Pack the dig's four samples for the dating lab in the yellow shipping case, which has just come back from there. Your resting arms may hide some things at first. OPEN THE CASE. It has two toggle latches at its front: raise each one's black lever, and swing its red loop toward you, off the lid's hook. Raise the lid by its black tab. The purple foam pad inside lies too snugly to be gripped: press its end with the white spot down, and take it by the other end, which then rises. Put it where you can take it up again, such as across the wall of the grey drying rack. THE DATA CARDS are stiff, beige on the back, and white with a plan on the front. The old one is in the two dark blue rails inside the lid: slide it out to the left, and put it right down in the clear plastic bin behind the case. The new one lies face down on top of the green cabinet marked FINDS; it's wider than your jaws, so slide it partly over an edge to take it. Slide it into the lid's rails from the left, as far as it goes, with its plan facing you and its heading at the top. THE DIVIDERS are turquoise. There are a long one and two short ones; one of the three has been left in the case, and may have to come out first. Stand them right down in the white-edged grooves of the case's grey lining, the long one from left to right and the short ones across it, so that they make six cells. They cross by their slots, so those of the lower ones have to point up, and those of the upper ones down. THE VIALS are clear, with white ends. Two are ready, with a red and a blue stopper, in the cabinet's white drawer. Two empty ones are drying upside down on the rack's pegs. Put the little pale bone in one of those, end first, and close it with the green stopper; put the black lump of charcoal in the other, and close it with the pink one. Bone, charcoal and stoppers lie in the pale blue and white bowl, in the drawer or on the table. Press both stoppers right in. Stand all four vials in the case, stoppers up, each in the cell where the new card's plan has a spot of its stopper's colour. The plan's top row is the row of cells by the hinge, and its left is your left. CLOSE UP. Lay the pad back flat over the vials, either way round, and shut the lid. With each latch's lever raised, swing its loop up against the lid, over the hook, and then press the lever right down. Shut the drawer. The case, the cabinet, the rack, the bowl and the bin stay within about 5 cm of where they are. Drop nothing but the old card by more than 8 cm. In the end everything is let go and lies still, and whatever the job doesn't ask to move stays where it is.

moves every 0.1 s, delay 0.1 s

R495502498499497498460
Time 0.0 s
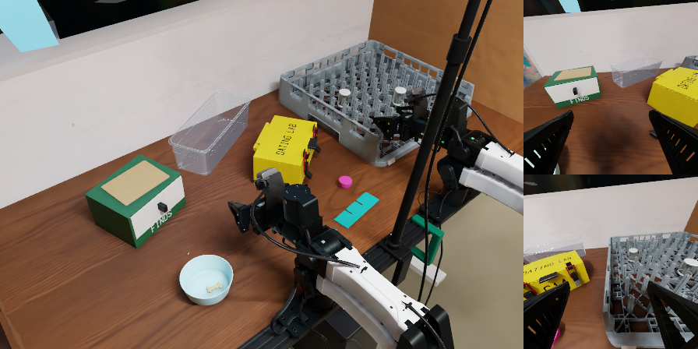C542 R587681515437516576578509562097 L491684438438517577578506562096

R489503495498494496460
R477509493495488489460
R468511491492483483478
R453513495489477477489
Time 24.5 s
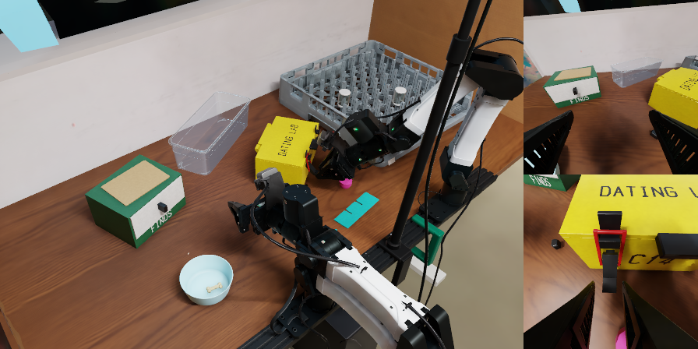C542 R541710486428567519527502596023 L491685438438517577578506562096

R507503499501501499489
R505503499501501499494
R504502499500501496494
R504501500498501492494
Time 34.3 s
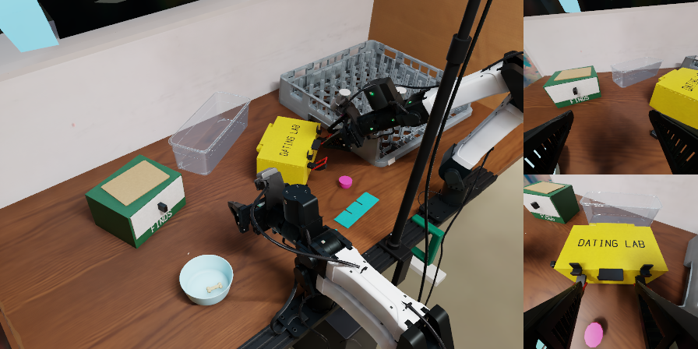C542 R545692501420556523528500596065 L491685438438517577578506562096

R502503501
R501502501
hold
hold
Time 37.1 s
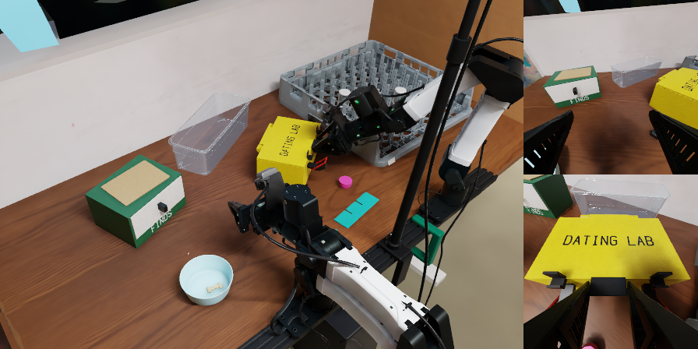C542 R539699503423559524530500595045 L491685438438517577578506562096

R495454502501500503495
R488442504502500505495
R482434506503500508508
R474429509504500510500
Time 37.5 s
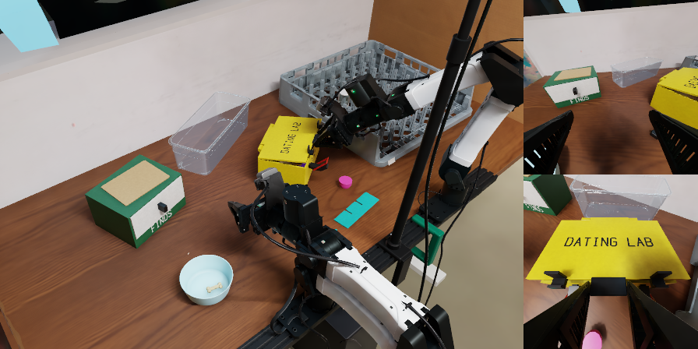C542 R539692503428566522530501595045 L491685438438517577578506562096

R468425512505501512500
R465431512505501510500
R465445511503501506500
R464458512501501504500
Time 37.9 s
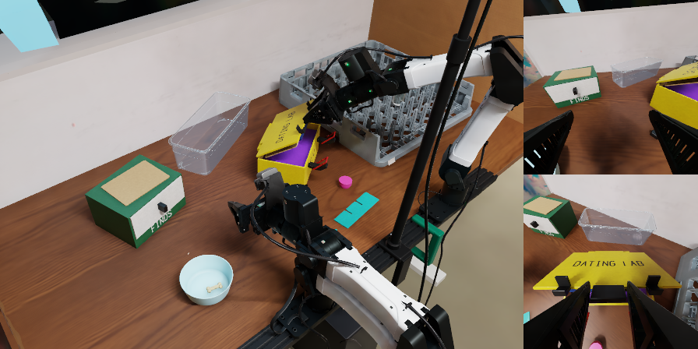C542 R528672507423559524530500595045 L491685438438517577578506562096

R462463512501500504500
R460470513501500503500
R461481512
R459491511
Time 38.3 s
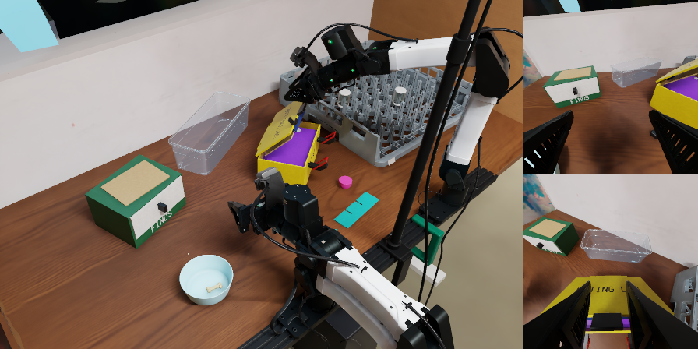C542 R514660512420555525530500595043 L491685438438517577578506562096

R458495512
R458499512
R458501513500501500500
R465505510
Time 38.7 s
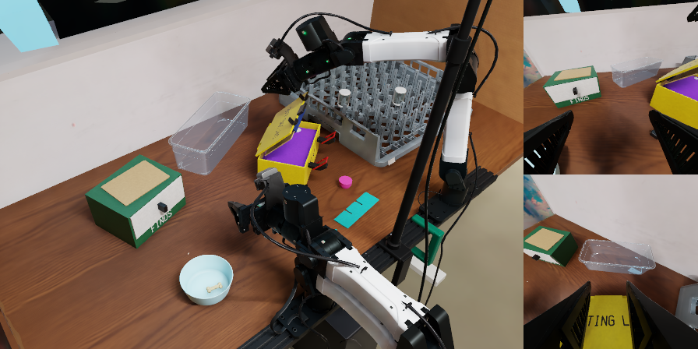C542 R499657517420555525530500595043 L491685438438517577578506562096

R472508508
R484507504
R493504501
R498503499
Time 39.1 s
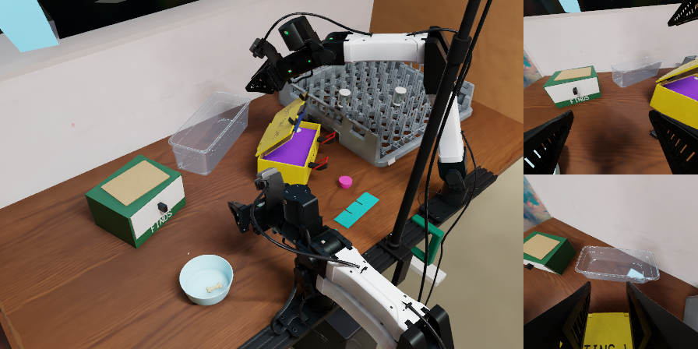C542 R492659519420555525531500595043 L491685438438517577578506562096

R499502499
R500503498
R500504498
R500504499
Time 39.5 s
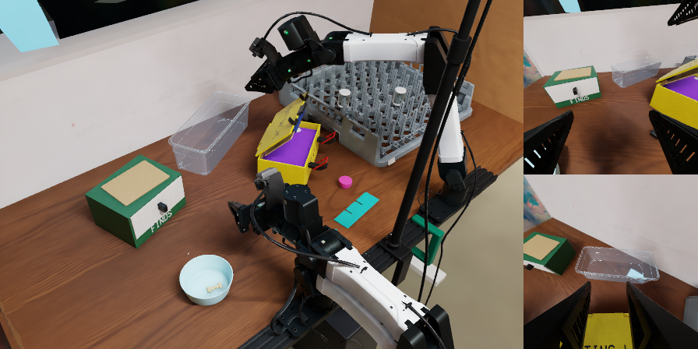C542 R492659519420555525531500595043 L491685438438517577578506562096

R500503500
R500503500
hold
hold
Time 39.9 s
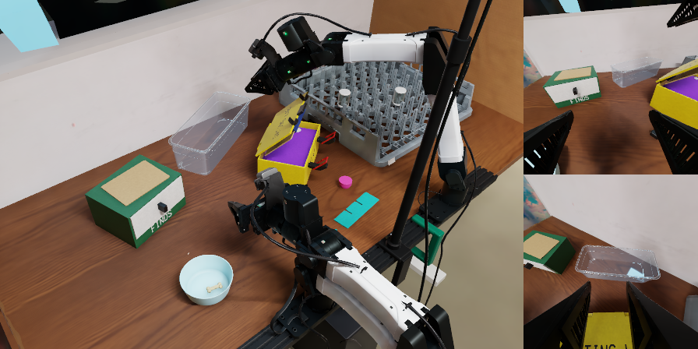C542 R492659519421556525531500595043 L491685438438517577578506562096

hold
R506501498500500499523
R513501496500499498523
R532503491500499495512
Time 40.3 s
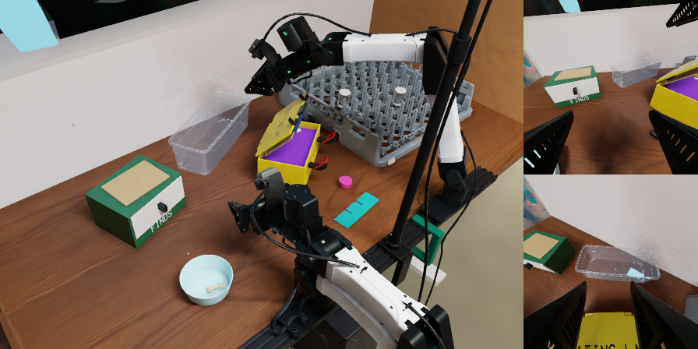C542 R492660518421556525531500595065 L491685438438517577578506562096

R551503485500499493500
R571496479500498494500
R582489476501498497500
R588493474501499499500
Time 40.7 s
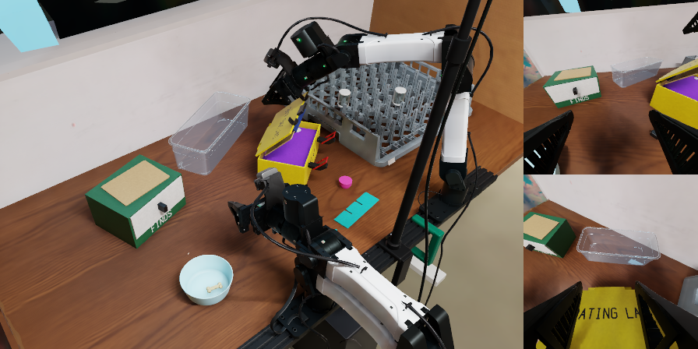C542 R511663511427564523531500595066 L491685438438517577578506562096

R589501475500500499500
R559510483
R529514491
R510515496
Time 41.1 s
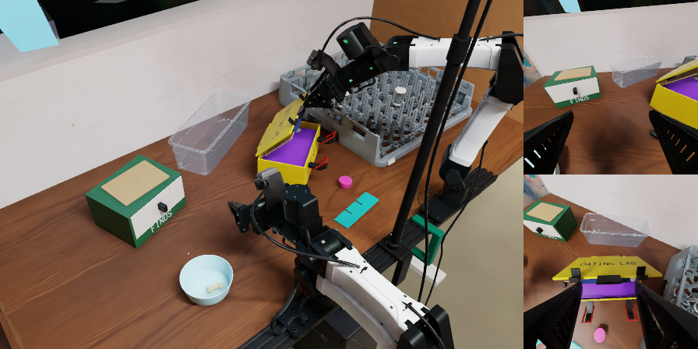C542 R532662505427564525533500595066 L491685438438517577578506562096

R507513497
R505506498
R505504498
R505504498
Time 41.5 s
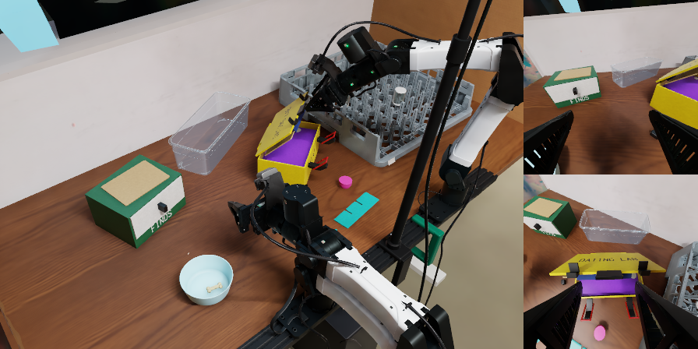C542 R532665505428565525532500595066 L491685438438517577578506562096

R504502498
R503498499
R501497499
hold
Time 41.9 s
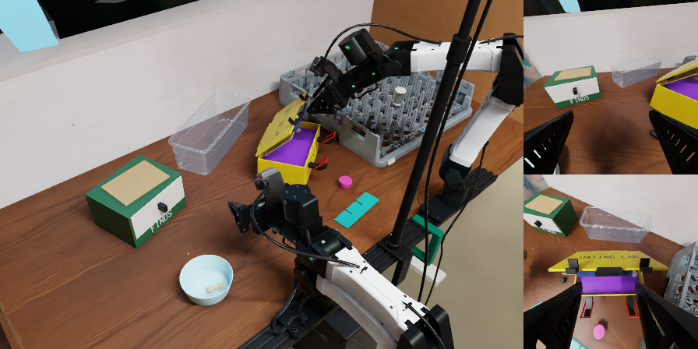C542 R533665505428565523531500595066 L491685438438517577578506562096

hold
hold
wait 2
R494506503500500501495
R487511505500499501495
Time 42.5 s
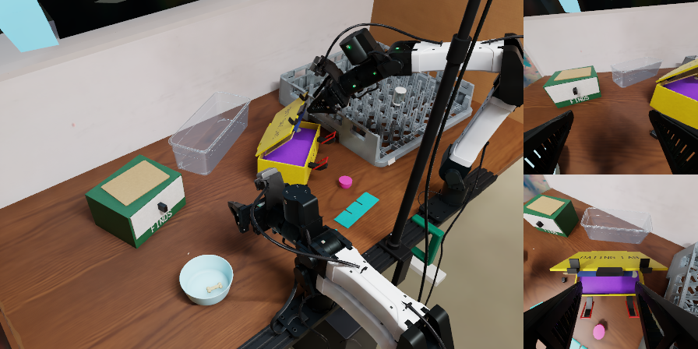C542 R533665505427564524530500595064 L491685438438517577578506562096

R483518506500499499495
R480526506499499497500
R487522504499499497500
R493515501499499497500
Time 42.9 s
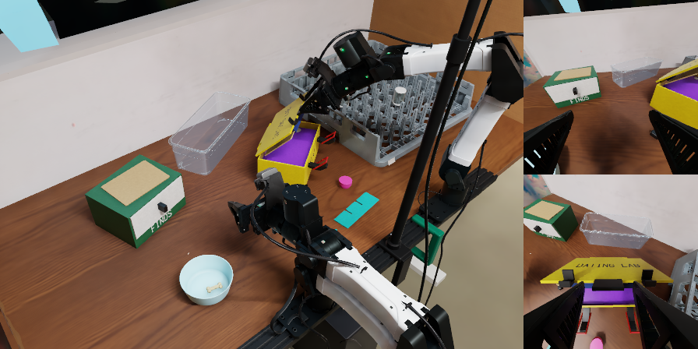C542 R528669507425562524530499595060 L491685438438517577578506562096

R497509499
R497508500
R497508500499500498495
R497508500499500498495
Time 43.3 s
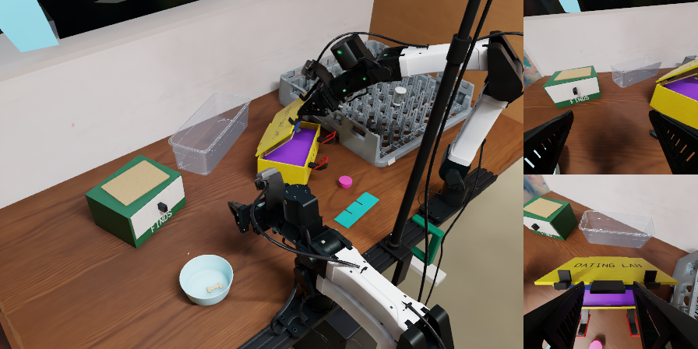C542 R527670507426563523529499596058 L491685438438517577578506562096

R497506500499500498495
R498503499499500499495
R499499499500500500495
R499498499500500500495
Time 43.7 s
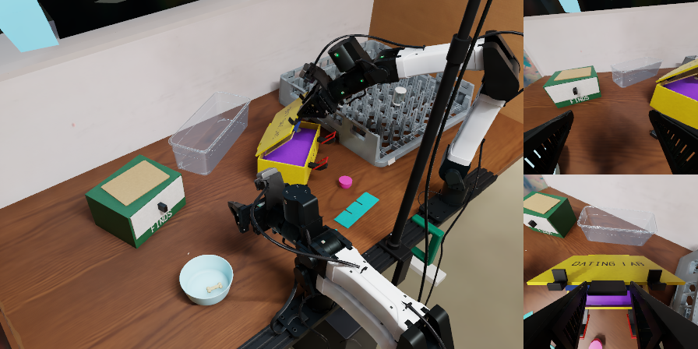C542 R527672507427564523529500596051 L491685438438517577578506562096

R493492502500500500495
R487487504500500500495
R478479507500500500495
R471474510501501500495
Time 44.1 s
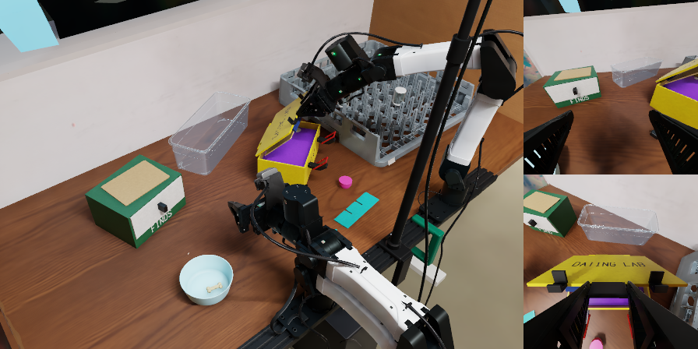C542 R525671508429567521529501596045 L491685438438517577578506562096

R465472512501501501495
R462472513502501502495
R460472513502501503508
R458471513503501504500
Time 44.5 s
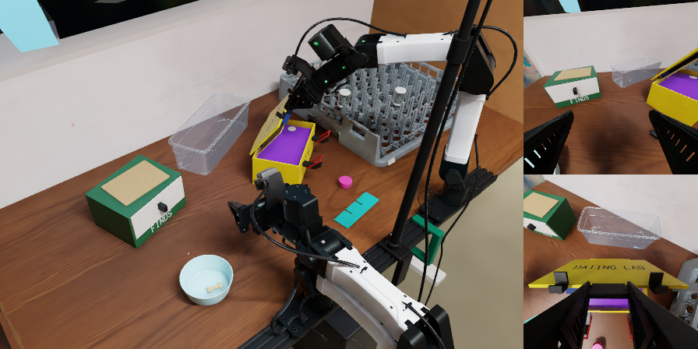C542 R515667511432571519528501596045 L491685438438517577578506562096

R459474513502501504500
R461481512502502502500
R462487512
R463492512501502501500
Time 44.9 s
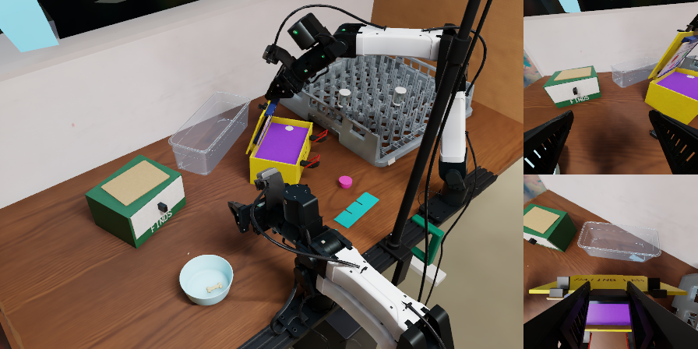C542 R502662515430569520528500596045 L491685438438517577578506562096

R469497510
R473500508
R484501505
R492502503
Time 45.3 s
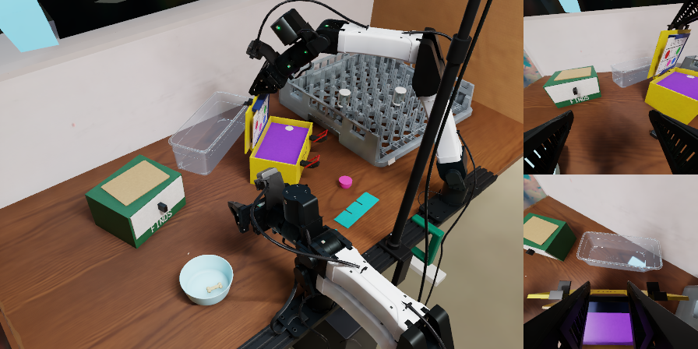C542 R493661518430568519527501596045 L491685438438517577578506562096

R497502502
R497502501
R497502502
R497502502
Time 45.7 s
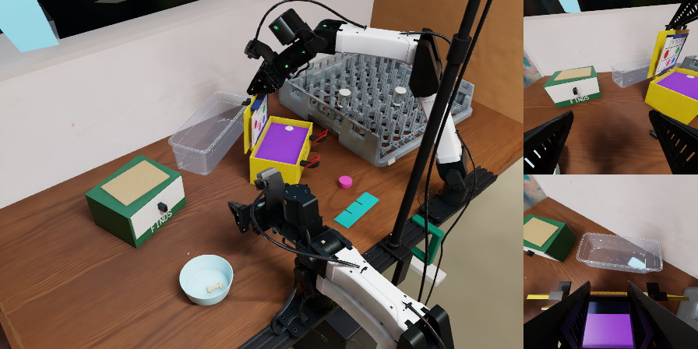C542 R493661518430568519527501596045 L491685438438517577578506562096

R498502501
R499502501
hold
hold
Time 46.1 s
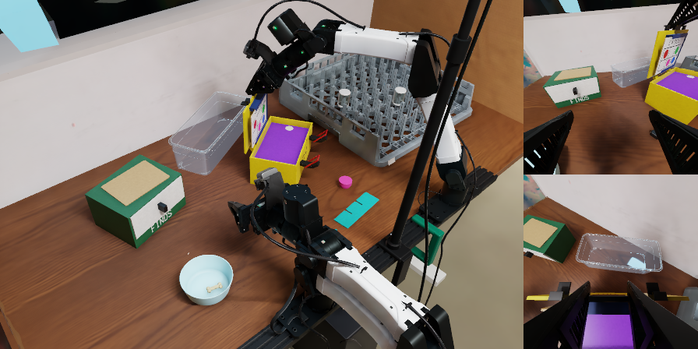C542 R493661518430568520528500596045 L491685438438517577578506562096

hold
hold
hold
hold
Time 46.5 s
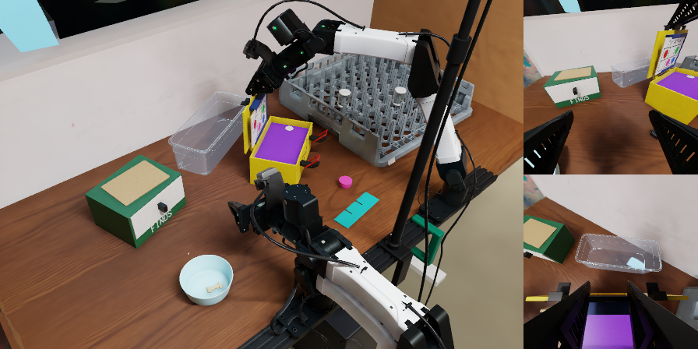C542 R493661518430568521529500596045 L491685438438517577578506562096

R500501500500500499514
R500502500500500499512
R508498498500500502506
R517493496501499505500
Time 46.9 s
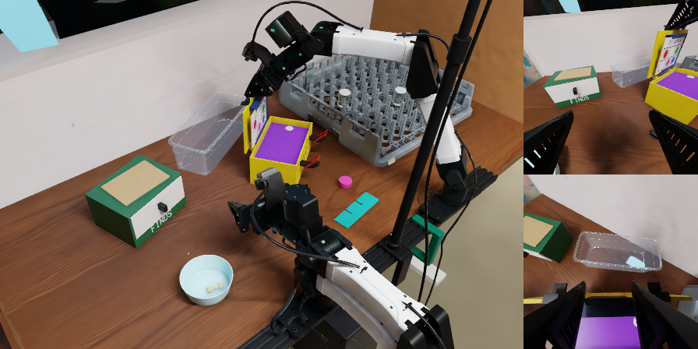C542 R492662518431569522530499595057 L491685438438517577578506562096

R526492493501499506500
R532491491501499505500
R524491492500498503500
R516491494500498502500
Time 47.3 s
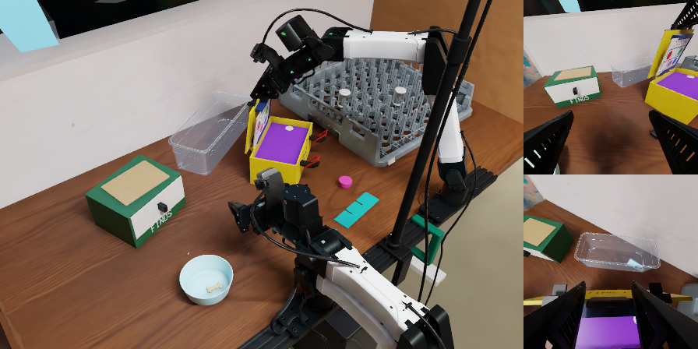C542 R498662516428565524530499595057 L491685438438517577578506562096

R509491497500498502472
R509491497500498502472
R508491497499498502485
R508491497499498502484
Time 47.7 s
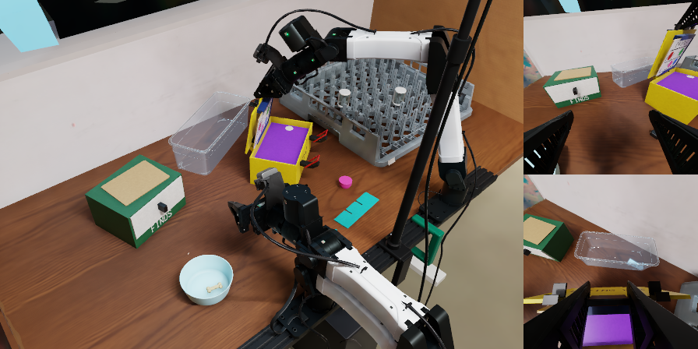C542 R498662516428565524531499595045 L491685438438517577578506562096

R503491499500498503484
R497491500500498504490
R490491502500498504490
R486492504500498505490
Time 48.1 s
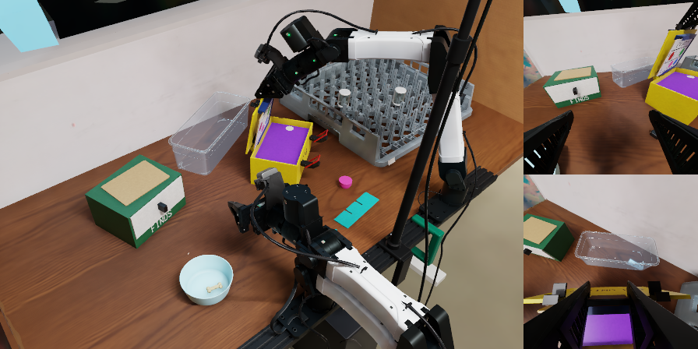C542 R499662516428565524530499595045 L491685438438517577578506562096

R481492505500499505490
R477492506500498505490
R473493508501498505490
R472493508501498505490
R477494506501499505490
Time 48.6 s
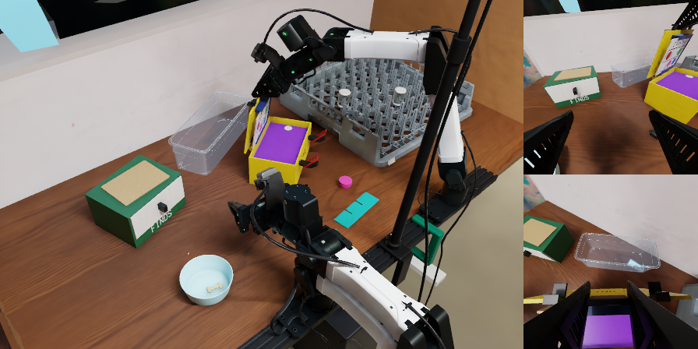C542 R495662517427564523530499595045 L491685438438517577578506562096

R482494505501499505490
R485494504501499504490
R485495504501499504490
R485494504501499504490
R485494504501499504490
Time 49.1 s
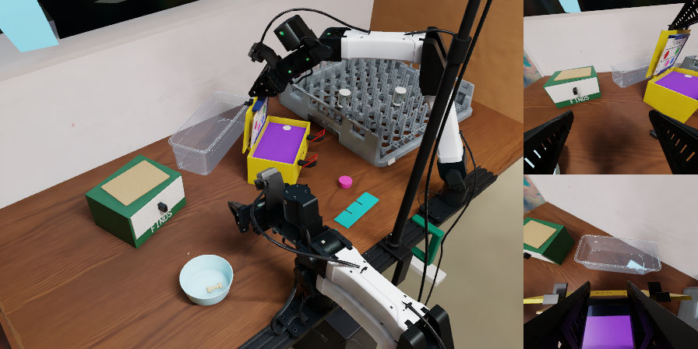C542 R494662518427564523530499596045 L491685438438517577578506562096

R488495503501499504490
R492495502501500503490
R495495501
R498496500
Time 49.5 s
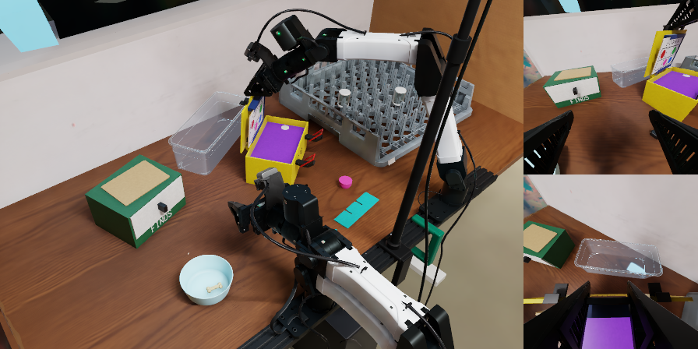C542 R491662518425562523529500596045 L491685438438517577578506562096

R498496500
R499496500
R499496501
R499496501
R499496501
R500496501
R500496501
R500496501
R500496500
R500497500
R500497500
R500497501
R500497501
R500497501
R500497500
R500497500
R501498500499500498490
R501500500498500494490
R502500499498500492490
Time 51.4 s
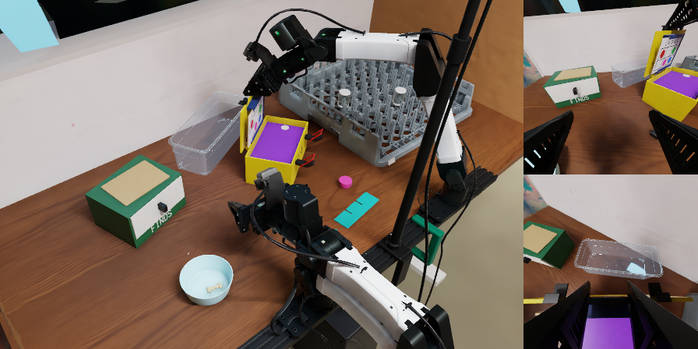C542 R490662519426564523529500596045 L491685438438517577578506562096

R504501498497500491490
R507502498497500490490
R509503497497500489490
R510504497497500488490
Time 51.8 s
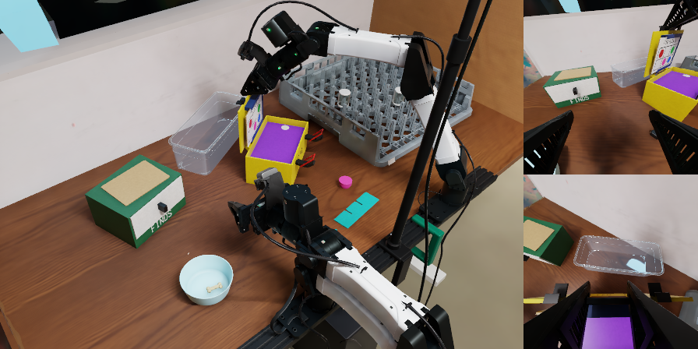C542 R489662519432570521529500596045 L491685438438517577578506562096

R511505497497500487490
R510504497498500491490
R510504498499500494490
R511504498499500495490
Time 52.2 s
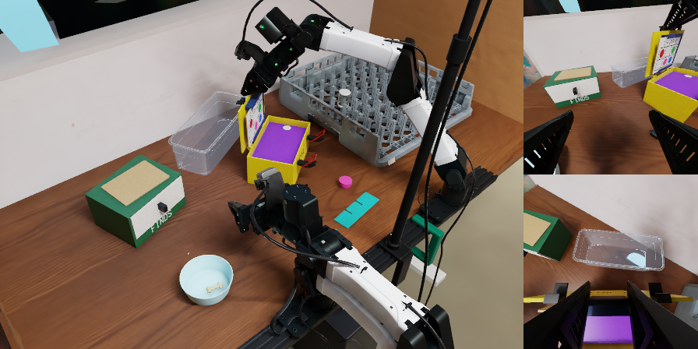C542 R489663519437575519529500596045 L491685438438517577578506562096

R510504497499500495490
R510504497499500495490
R510504497499500495490
R509504497500500496490
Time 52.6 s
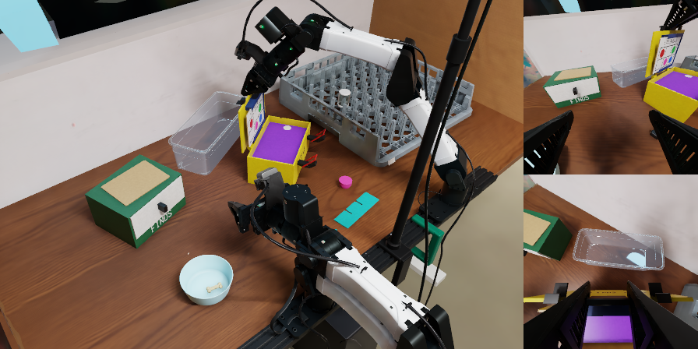C542 R490663519438576519530500596045 L491685438438517577578506562096

R507503498500500497490
R507503499500500497490
R506504499
R506503499
R505502499
R505502499
R504502500
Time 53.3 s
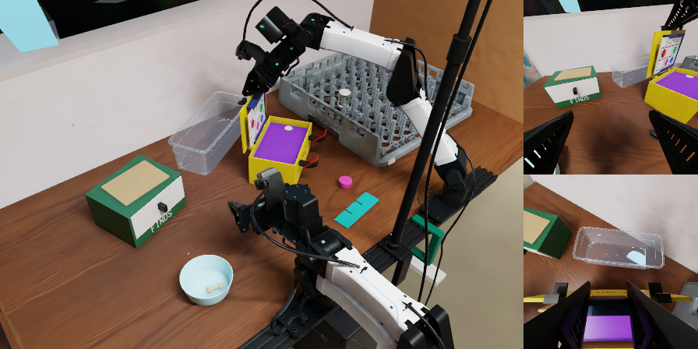C542 R491663519438576519530500596045 L491685438438517577578506562096

R503502500
R502502500
R501502500
R501502500
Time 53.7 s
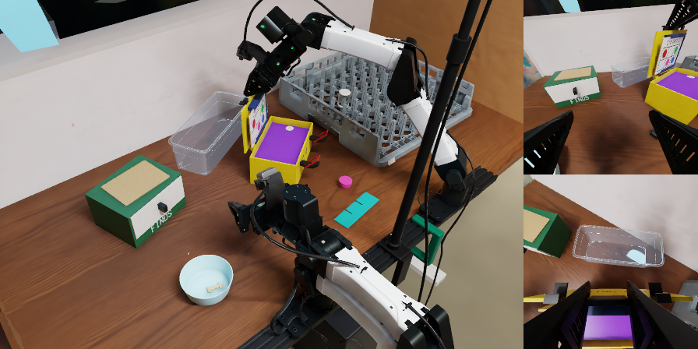C542 R491663518439577519530500595045 L491685438438517577578506562096

R500502500
R500502501
R499502501
R499502500
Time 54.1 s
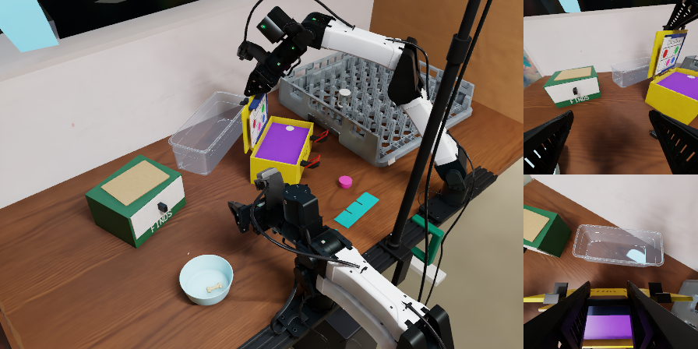C542 R492663518439577519530500595045 L491685438438517577578506562096

R499502501500500500514
R499502501500500500512
R499503500500500500509
R496504498
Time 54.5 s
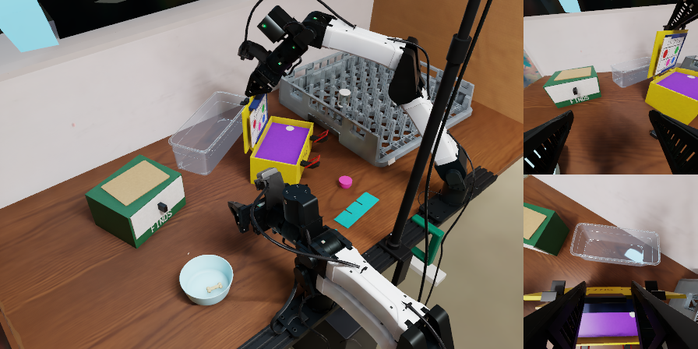C542 R493662519440577521529497596056 L491685438438517577578506562096

R496497498498500504500
R495490499499500508500
R504489496500500513500
R513488493502500518500
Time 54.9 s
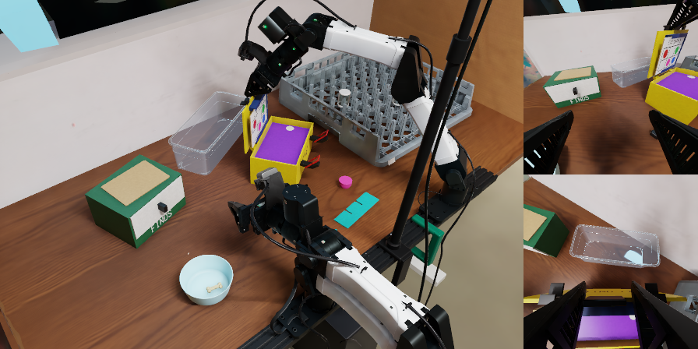C542 R492662519436573523530496595056 L491685438438517577578506562096

R521490489501499518500
R523492489501499516500
R514497492498499510500
R506502496496499504500
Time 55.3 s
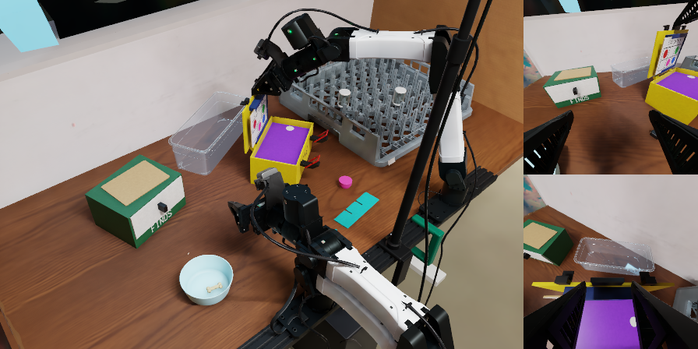C542 R499659516424559527530495595056 L491685438438517577578506562096

R498501499496499503500
R496499499496499503500
R496498499496499503500
R496498499496499503500
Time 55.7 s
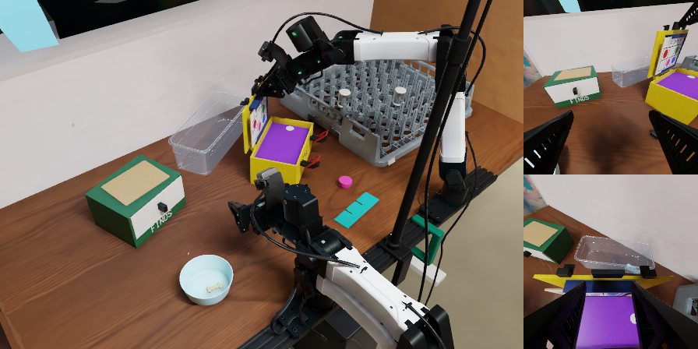C542 R500660516424560526530496595056 L491685438438517577578506562096

R497498500497499503500
R497499500497500502500
hold
hold
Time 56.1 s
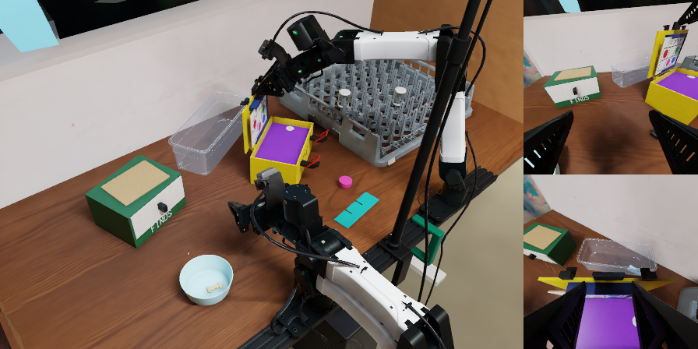C542 R499659516422558524529499596056 L491685438438517577578506562096

hold
hold
hold
R499501501501500500474
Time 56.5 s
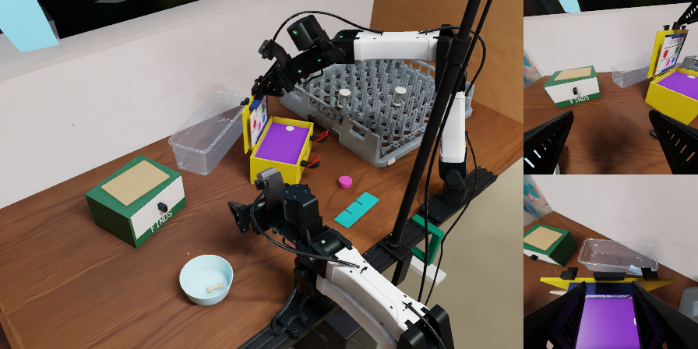C542 R499659516422558524529500596056 L491685438438517577578506562096

R499501501501500500474
R499501501501500500488
R500502500
R495503502
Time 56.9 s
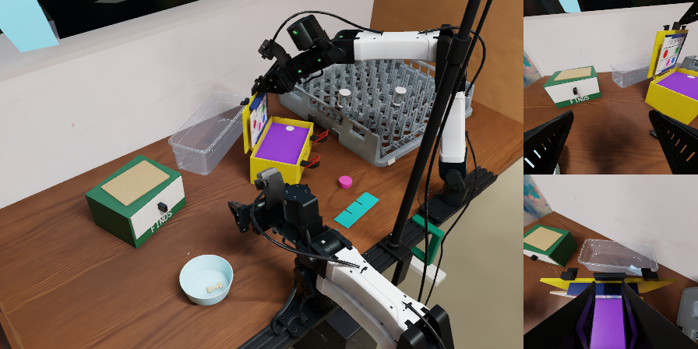C542 R499659516422558524529500596031 L491685438438517577578506562096

R490504503
R485505505
R482502506
R481499505
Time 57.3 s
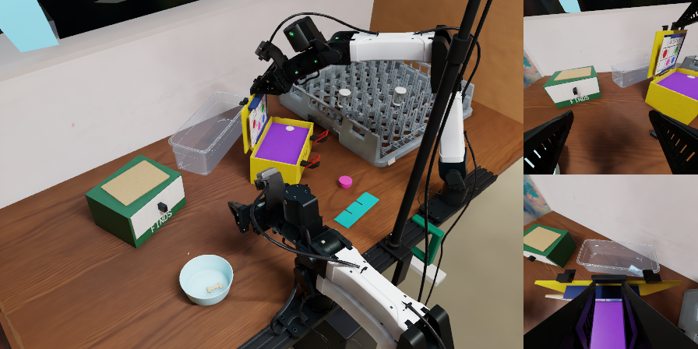C542 R496660517422558524529500596031 L491685438438517577578506562096

R482499505
R487499503
R493498501
R496498500
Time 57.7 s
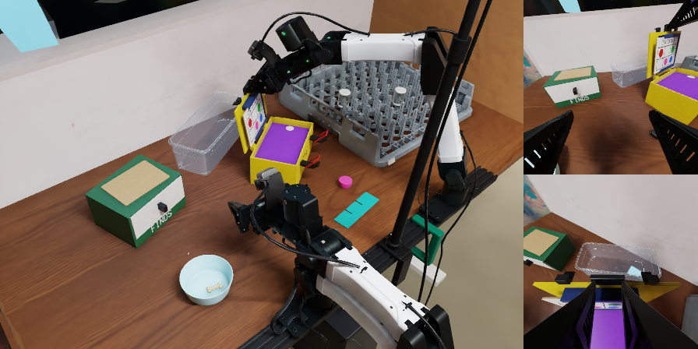C542 R492661519422558524529500596031 L491685438438517577578506562096

R495498500
R495498500
R495498500
R496498500
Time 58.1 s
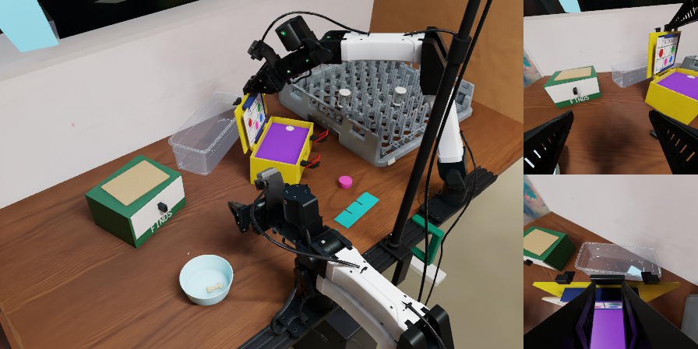C542 R492661519422558524529500596031 L491685438438517577578506562096

R497499500
R498499500
R499499500
hold
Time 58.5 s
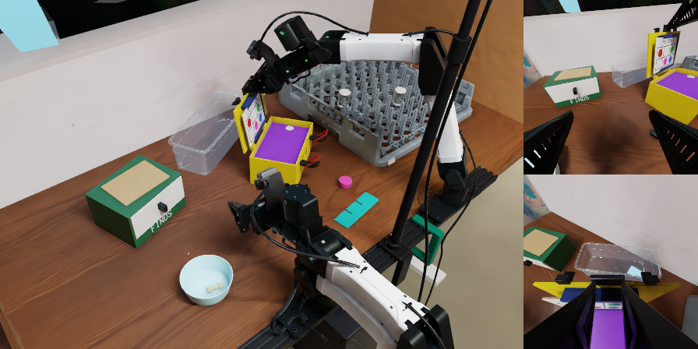C542 R492661519422558524529500596031 L491685438438517577578506562096

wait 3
R505498499 L502498502497502500460
R510496497 L504495504494505500460
R527493492502501501500 L508487513487513497460
R544490487503502503500 L511476522482520496460
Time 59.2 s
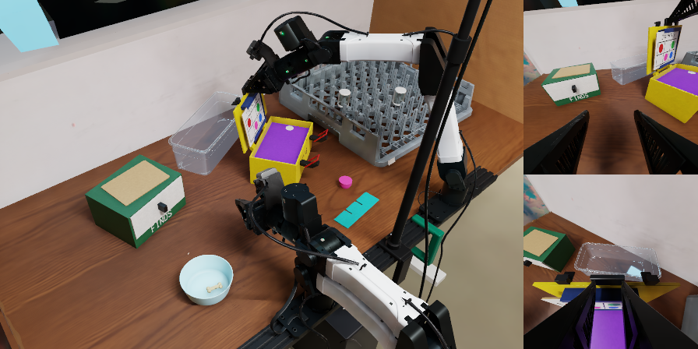C542 R492661519422557525530500595031 L492686439441524577580508559046

R551507476507499512500 L511469540480529490468
R547524467510495522500 L510466554480537486487
R550551460506489520500 L503465568486542484500
R551572459500484514500 L498462576494545484500
